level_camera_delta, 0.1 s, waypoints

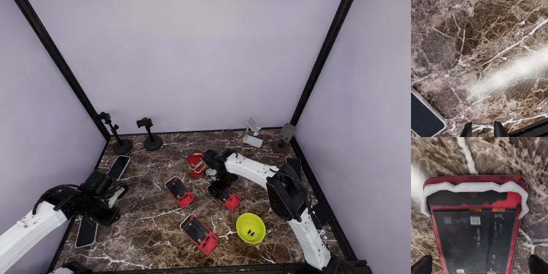R 52 798 400, 0 100 0, 68 0 73, 94. L -366 695 246, 7 99 15, 92 0 -40, 24. Camera 826, -2 73 68, 100 3 0

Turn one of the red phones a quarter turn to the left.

R504512496499500497501 L500500500500500500501
